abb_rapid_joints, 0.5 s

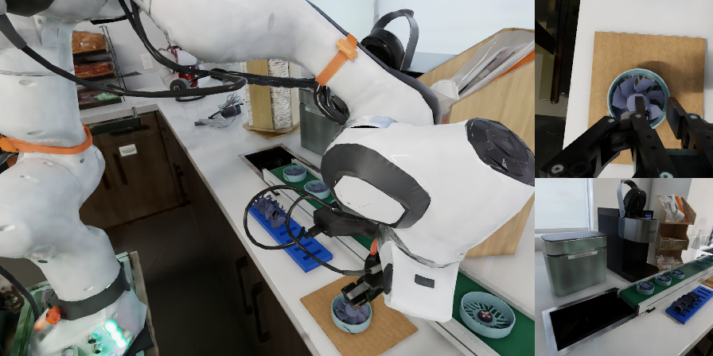R joints -29 15 -18 -121 23 116 29, 380 -317 53, 0 40 -92, 100 -2 -1, 23. Camera 95 -566 488, 41 77 -48, 85 -52 -10
MoveAbsJ [-29.5,14.7,-18.4,-120.7,23.4,115.8,29.2], vmax, fine, tool0;
g_MoveTo 22.5;

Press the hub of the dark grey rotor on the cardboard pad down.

MoveAbsJ [-21.3,1.1,-18.4,-140.4,0.9,142.7,51.3], vmax, fine, tool0;
g_MoveTo 7.8;
